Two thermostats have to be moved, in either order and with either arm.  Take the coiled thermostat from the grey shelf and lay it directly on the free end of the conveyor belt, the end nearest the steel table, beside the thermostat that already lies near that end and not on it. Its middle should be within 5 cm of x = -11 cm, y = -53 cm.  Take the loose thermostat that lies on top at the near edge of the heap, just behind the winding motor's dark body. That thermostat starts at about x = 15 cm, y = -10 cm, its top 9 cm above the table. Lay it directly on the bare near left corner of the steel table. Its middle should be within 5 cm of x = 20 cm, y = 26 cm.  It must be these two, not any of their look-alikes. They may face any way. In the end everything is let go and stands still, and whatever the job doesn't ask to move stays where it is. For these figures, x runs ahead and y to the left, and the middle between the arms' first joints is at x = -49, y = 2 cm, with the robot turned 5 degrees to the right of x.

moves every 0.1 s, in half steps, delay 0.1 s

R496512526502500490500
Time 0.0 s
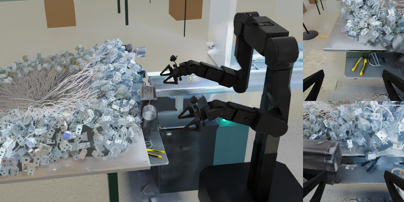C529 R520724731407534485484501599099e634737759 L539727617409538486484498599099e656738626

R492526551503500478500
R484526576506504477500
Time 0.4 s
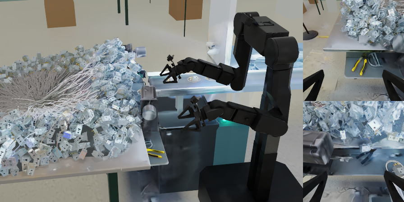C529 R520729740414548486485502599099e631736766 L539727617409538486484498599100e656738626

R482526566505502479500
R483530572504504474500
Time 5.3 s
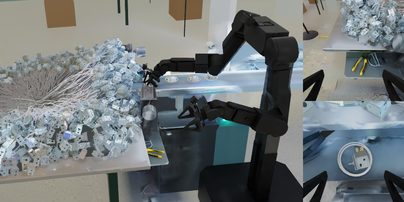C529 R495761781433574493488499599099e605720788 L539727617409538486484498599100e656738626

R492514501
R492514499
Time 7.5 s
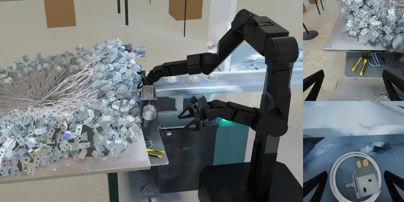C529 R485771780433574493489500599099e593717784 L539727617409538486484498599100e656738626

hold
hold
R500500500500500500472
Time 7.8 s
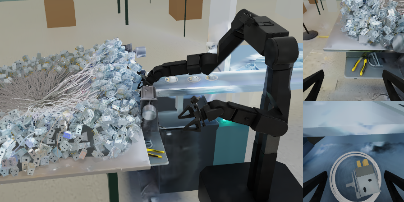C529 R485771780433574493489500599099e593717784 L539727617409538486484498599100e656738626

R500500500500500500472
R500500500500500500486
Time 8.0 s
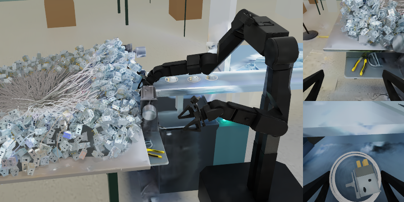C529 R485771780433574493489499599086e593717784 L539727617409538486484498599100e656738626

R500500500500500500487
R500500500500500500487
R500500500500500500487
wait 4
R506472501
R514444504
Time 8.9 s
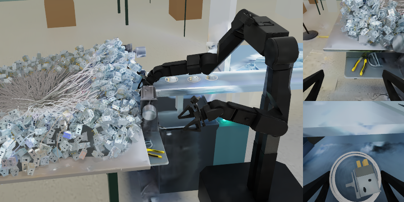C529 R486771779436576493488499599086e593717784 L539727617409538486484498599100e656738626

R520410511499500506490
R531402523499502506490
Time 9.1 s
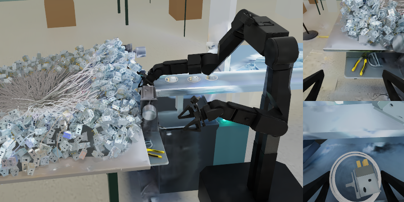C529 R487767778436576492488500599086e595717785 L539727617409538486484498599100e656738626

R543424547501502508490
R548450556500500510490
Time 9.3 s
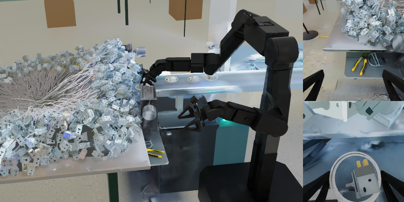C529 R491759780436576492488501599086e600718787 L539727617409538486484498599100e656738626

R558476556
R560486554
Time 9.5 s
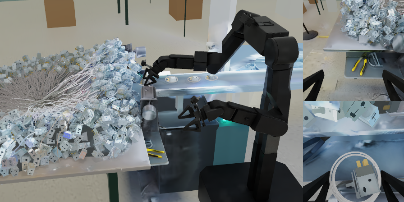C529 R497757786435575492488500599086e607718792 L539727617409538486484498599100e656738626

R557480551
R556480553
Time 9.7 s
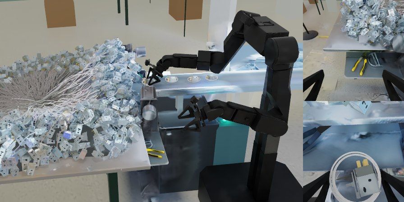C529 R503757790435575491488501599086e612718794 L539727617409538486484498599100e656738626

R551488550
R542496541
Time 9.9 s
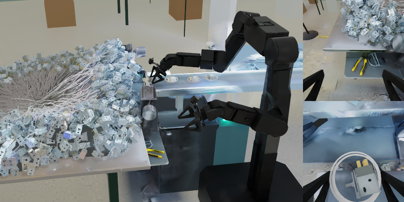C529 R507757793435575492488500599086e616718796 L539727617409538486484498599100e656738626

R534498532
R526494526
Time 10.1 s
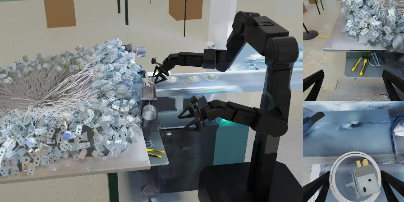C529 R510758796435575492488500599086e620717798 L539727617409538486484498599100e656738626

R517498521
R510500516
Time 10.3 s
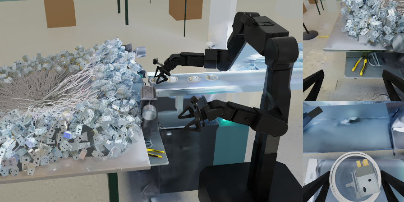C529 R512759798434575492488500599086e622717799 L539727617409538486484498599100e656738626

R510506516
R511512518
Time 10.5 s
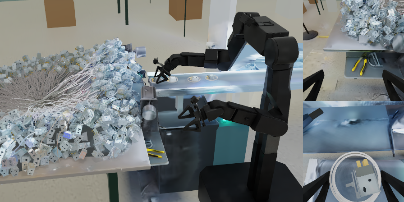C529 R512759797433574491487500599086e622717799 L539727617409538486484498599100e656738626

R515516519
R516516517
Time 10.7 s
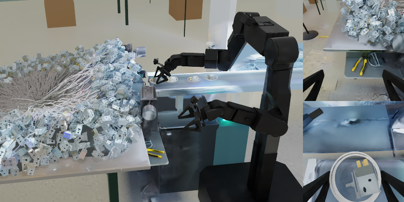C529 R512760798433574491488501599086e622717799 L539727617409538486484498599100e656738626

R514518516
R512514516
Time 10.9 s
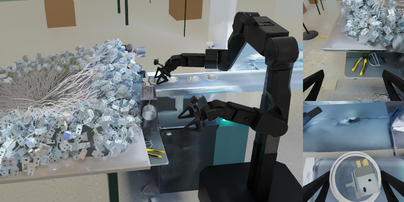C529 R513761798433574491488501599086e622717799 L539727617409538486484498599100e656738626

R512508514
R511502510
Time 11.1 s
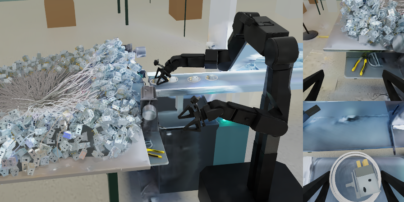C529 R513762799433574491488501599086e622717799 L539727617409538486484498599100e656738626

R509502509
R509502509
R509502509
R509500509
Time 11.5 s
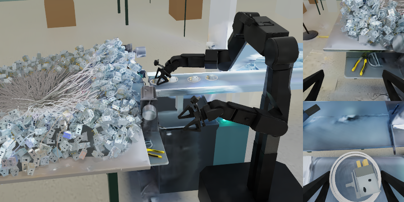C529 R513762799433574491488501599086e622717799 L539727617409538486484498599100e656738626

R507500507
R504500503
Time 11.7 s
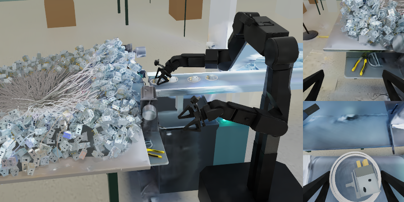C529 R514762800433574492488500599086e623717800 L539727617409538486484498599100e656738626

hold
hold
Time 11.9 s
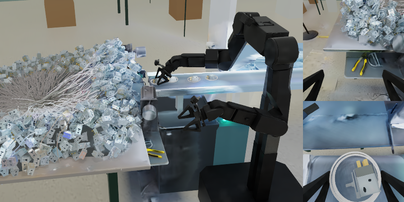C529 R514762800433574492488500599086e623716800 L539727617409538486484498599100e656738626

R502500500500500500515
R500500500500500500515
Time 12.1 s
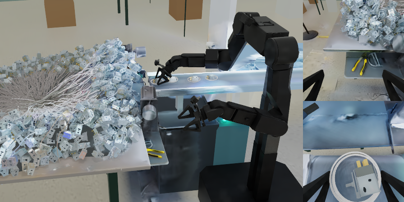C529 R514763800433574492488500599087e623716800 L539727617409538486484498599100e656738626

R500500500500500500512
R496496499
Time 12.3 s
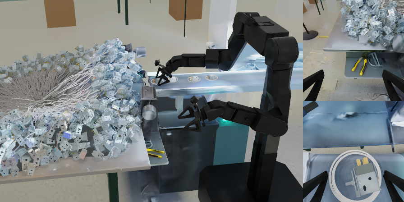C529 R515763800434575492488500599098e623716800 L539727617409538486484498599100e656738626

R496496499
R496496499
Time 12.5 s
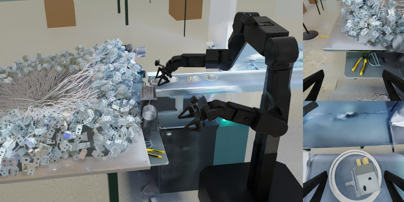C529 R515763800434575492488500599099e623716800 L539727617409538486484498599100e656738626

R496496499
R496480499
R496464499
R502430500
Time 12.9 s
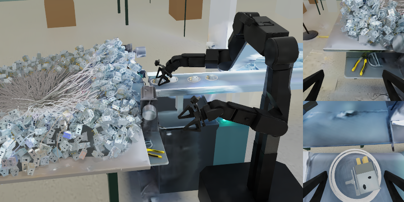C529 R515761800435576492488500599099e624716800 L539727617409538486484498599100e656738626

R510408504
R519396507
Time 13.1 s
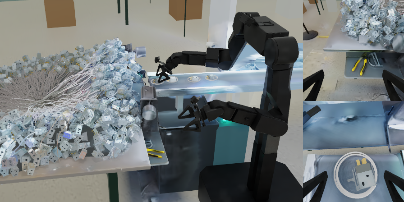C529 R516753801435576492489501599099e625715801 L539727617409538486484498599100e656738626

R523394506
R514434500
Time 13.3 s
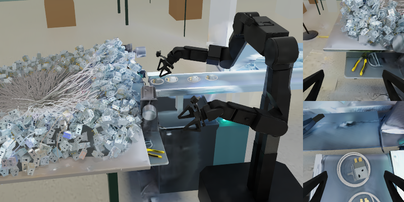C529 R518746802435576492489501599099e627714803 L539727617409538486484498599100e656738626

R502472498
R503500494
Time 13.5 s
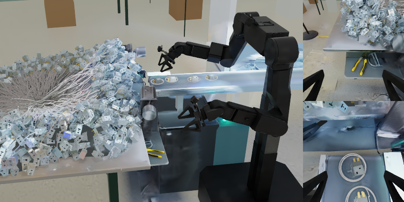C529 R519740802434575493488499599099e629713804 L539727617409538486484498599100e656738626

R503502496
R503502494
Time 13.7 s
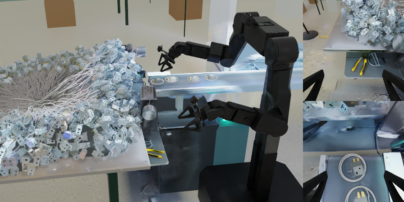C529 R519740802434575493488499599099e629713804 L539727617409538486484498599100e656738626

R503502494
R503502496
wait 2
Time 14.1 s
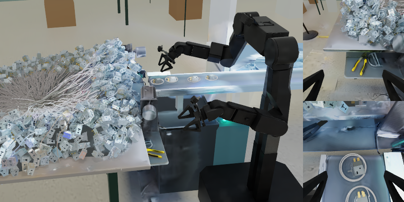C529 R519740802434575493488499599099e629713804 L539727617409538486484498599100e656738626

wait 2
L481490517501506494500
L464480535502510486500
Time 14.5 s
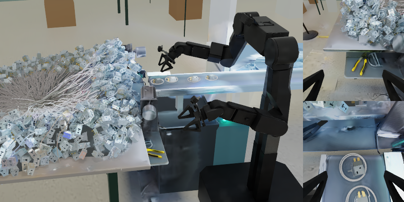C529 R519740802434575493488499599099e629713804 L539728617409540486484498599100e655738625

L442458548502514490500
L438458549502516490500
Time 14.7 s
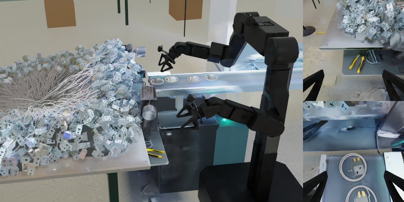C529 R519740802434575493488499599099e629713804 L536726620411545490488499599100e649738625

L443472552502514486500
L445478554502514484493
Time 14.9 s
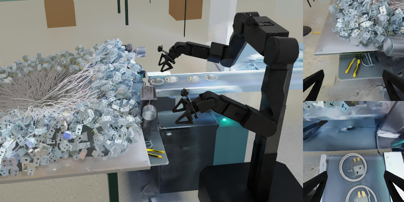C529 R519740802434575493488499599099e629713804 L530722624413549494492499600100e640737624

L442476558504516485493
L443474554504514485500
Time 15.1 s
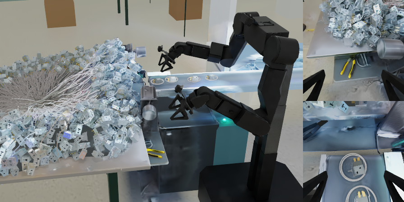C529 R519740802434575493488499599099e629713804 L526720629417555498497499600094e632736624

L441478554502514484500
L440484557502516484500
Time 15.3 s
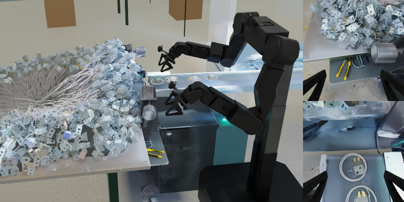C529 R519740802434575493488499599099e629713804 L519717635421561503502498600092e622733625

L440488557503516482500e416466493
L440492557503516482495e418460491
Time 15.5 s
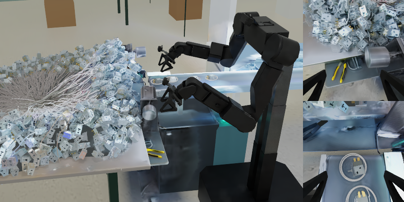C529 R519740802434575493488499599099e629713804 L515716639424565507506496600092e615731625

L441494552501516482494
L444500546503514480500
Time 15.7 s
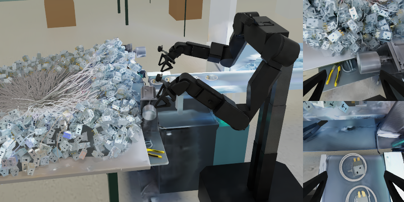C529 R519740802434575493488499599099e629713804 L508714645430570512512495599087e606726625

L441504556503514480500
L440506561501516480500e426446496
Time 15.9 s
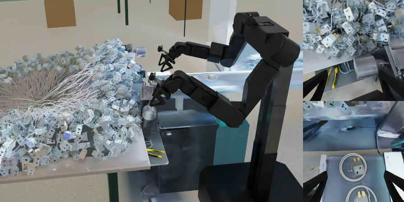C529 R519740802434575493488499599099e629713804 L504714648434573515515494599086e600723625

L442508558501516480500e427440491
L445512544497514481494
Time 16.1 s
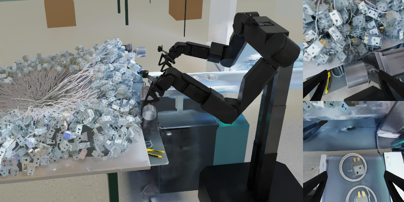C529 R519740802434575493488499599099e629713804 L497713657441577522523491597086e592716625

L445518542501512480495
L446522550501514478500
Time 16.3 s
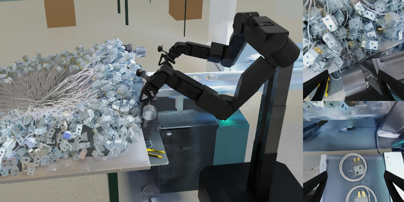C529 R519740802434575493488499599099e629713804 L493714658445580522524490596082e587712625

L446518560501516478500e429420511
L445518554501514478500e430408509
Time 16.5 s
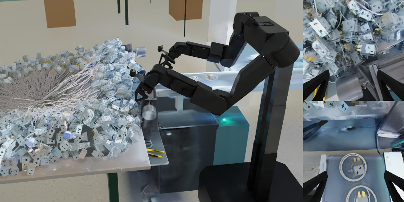C529 R519740802434575493488499599099e629713804 L487716666454584530531484594081e579703627

L448522536493512479500
L472520524499506484500
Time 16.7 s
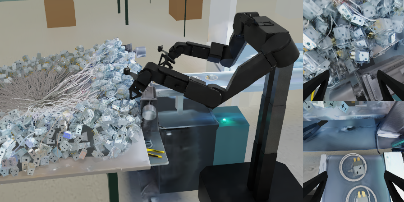C529 R519740802434575493488499599099e629713804 L480716668459587529534484593081e573695628

L485530528500504488496
L486540526502506490500
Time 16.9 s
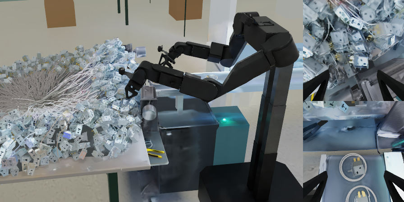C529 R519740802434575493488499599099e629713804 L479717670462587530534484593080e570691630

L486538524500506488500e472446514
L487518520499502492500e474450510
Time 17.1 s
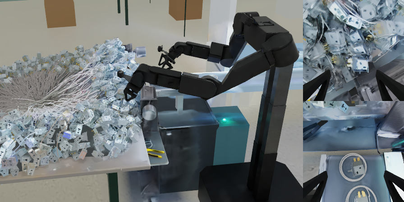C529 R519740802434575493488499599099e629713804 L477722674466588534536479591077e568687631

L491518505492502497500
L499524508
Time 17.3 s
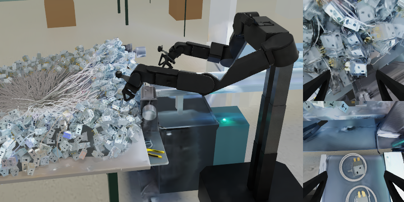C529 R519740802434575493488499599099e629713804 L476722674466589532536481591077e566684632

L502526510
L500520510
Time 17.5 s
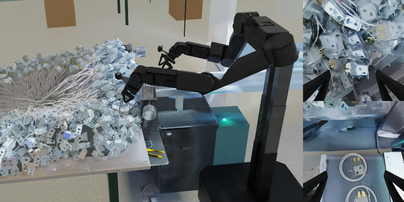C529 R519740802434575493488499599099e629713804 L476725674467589532536481591077e566683632

L500516510
L498512510
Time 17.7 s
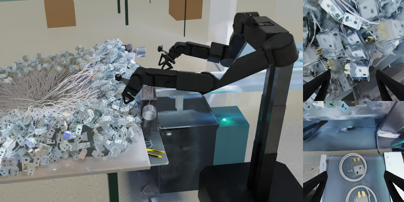C529 R519740802434575493488499599099e629713804 L476727675467589532536480591077e566683633

L496510510
L499504508
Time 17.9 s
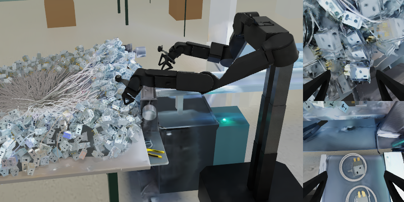C529 R519740802434575493488499599099e629713804 L476728675467589532536480591077e566683633

L499500506
L499498504
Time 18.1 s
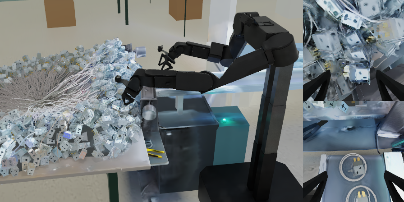C529 R519740802434575493488499599099e629713804 L476729676468589532536480591077e565682634

L499498504
L499496506
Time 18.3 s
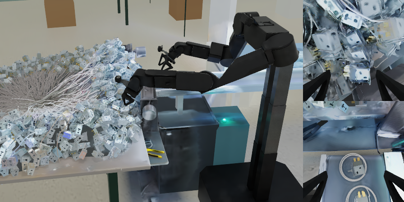C529 R519740802434575493488499599099e629713804 L476729675468589532536481591077e565682634

L499496506
L499496506
L499498504
